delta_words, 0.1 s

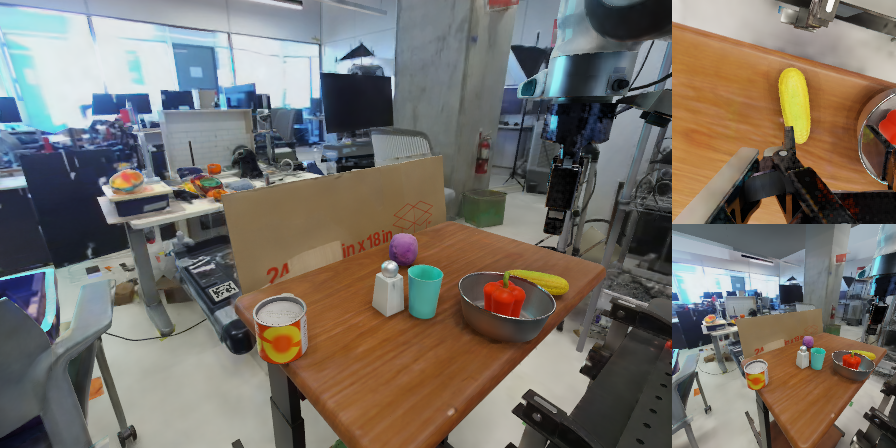R 318 166 451, 1 100 0, -58 1 -81, 52. Camera 293, 0 34 94, 100 1 0

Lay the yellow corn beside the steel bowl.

R right 2 down 14 away 18 ccw 5 tipleft 1 open 1
